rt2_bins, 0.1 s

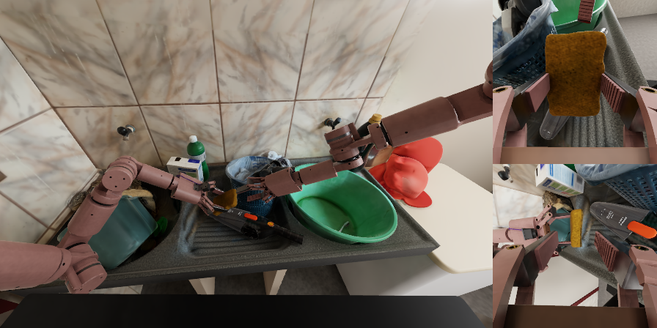R 439 4 265, 18 79 -58, 5 -60 -80, 52. L 450 80 211, 14 -75 -64, -99 -9 -11, 61. Base. Camera 56 -1 716, 77 0 -63, 0 -100 0

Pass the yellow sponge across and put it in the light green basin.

0 130 137 122 128 128 128 89 128 128 128 128 128 128 81 128 128 128
